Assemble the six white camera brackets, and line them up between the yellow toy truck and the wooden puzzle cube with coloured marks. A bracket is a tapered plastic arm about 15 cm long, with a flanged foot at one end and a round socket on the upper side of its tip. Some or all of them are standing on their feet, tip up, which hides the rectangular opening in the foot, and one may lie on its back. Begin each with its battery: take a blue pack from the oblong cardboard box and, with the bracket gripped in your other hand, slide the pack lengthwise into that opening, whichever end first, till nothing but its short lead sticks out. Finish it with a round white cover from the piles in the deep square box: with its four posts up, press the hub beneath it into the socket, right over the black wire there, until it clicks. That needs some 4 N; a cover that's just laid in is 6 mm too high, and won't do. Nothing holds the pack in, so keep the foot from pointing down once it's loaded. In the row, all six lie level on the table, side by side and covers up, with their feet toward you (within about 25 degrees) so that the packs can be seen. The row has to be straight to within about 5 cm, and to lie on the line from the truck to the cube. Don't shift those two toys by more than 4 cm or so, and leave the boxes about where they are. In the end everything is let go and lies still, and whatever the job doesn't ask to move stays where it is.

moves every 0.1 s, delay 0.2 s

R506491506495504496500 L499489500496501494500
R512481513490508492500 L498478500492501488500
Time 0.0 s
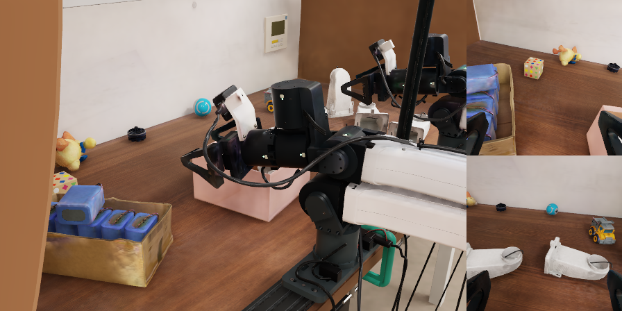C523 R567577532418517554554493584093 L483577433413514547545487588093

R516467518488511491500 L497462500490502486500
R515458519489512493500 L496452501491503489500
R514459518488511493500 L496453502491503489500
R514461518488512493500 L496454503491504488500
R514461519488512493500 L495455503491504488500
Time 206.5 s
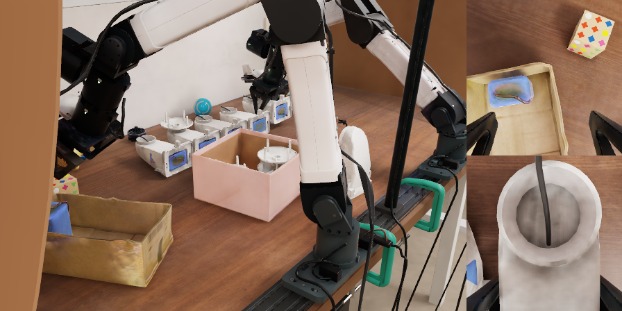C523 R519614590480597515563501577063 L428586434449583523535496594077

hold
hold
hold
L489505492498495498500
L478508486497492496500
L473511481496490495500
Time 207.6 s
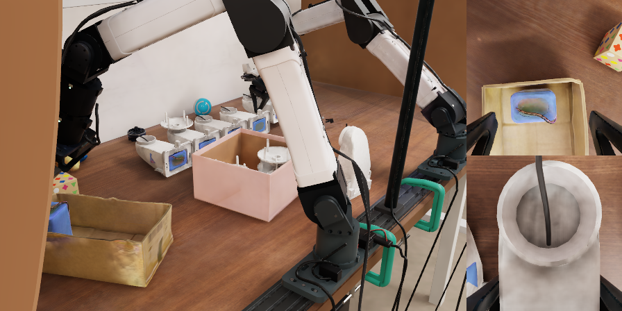C523 R519614591479596516564501577063 L418591429454588513524499597077

L497510495499498497500
L497508496499498498500
L497508497499498498500
L498509497
L498508497499499498500
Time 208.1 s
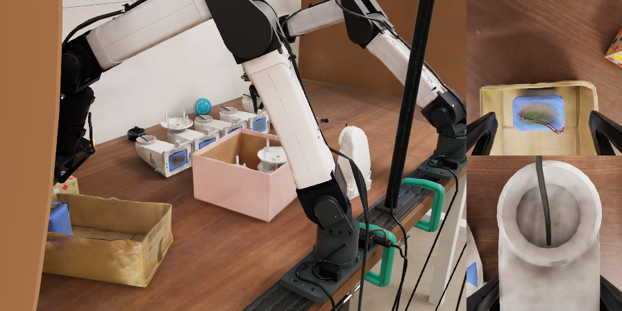C523 R519614591479596516564501577063 L417595427457590511522499598077

L499505497
L499502498
hold
hold
hold
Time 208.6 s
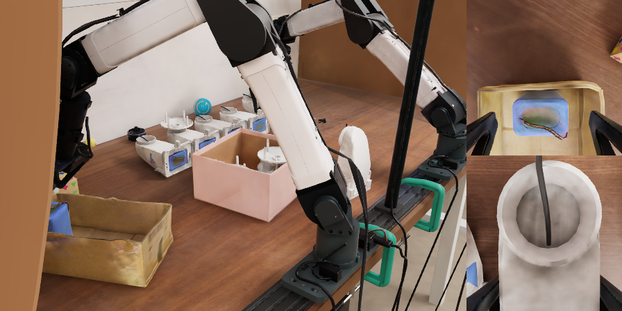C523 R519614591479596516564501577063 L416597427458590509521500598077

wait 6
L500503499
L501507498500499499500
L502512498500499498500
L502516498499499497500
L502514499
L502514500500500498500
L502511500500500498500
L503512500
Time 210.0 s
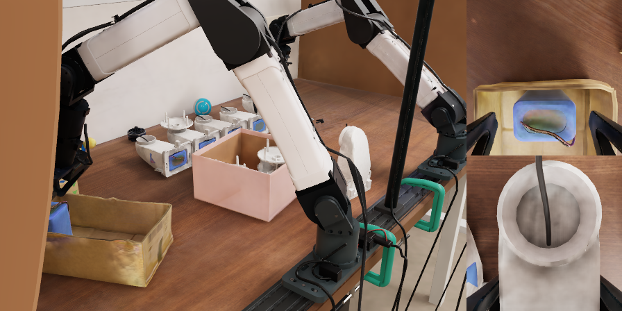C523 R519614591479596516564501577063 L417601426461592508520500598077

L503513500500500497500
L503511500
L503512500
L503510500500500498500
L503508500
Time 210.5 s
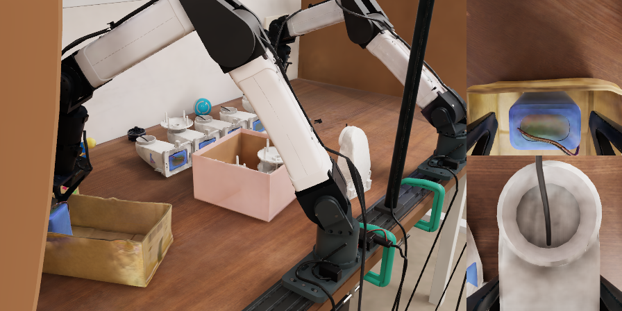C523 R519614591479596516564501577063 L417604426464593508520500598077

L503507500500500499488
L503505500500500499488
L503505500500500499494
L502504500
L502504500
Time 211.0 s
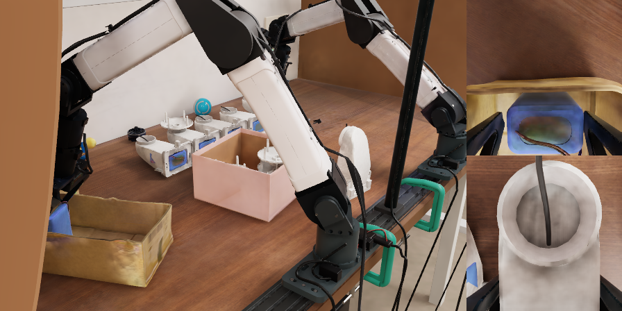C523 R519614591479596516564501577063 L417605426464593508520500598066

L502504500
L502504500
L502504500
L502503500
L502503500
L502502501
L502502501
L501501501
hold
